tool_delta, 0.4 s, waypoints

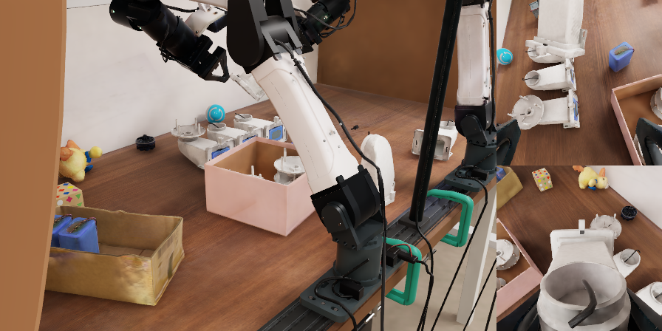R 64 225 1165, -77 59 -24, -27 4 96, 55. L -80 221 1000, 47 64 61, 67 20 -72, 92. Camera 480, 0 40 92, 100 1 0

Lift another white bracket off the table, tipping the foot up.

R529458541518515471458 L500500500500500500501
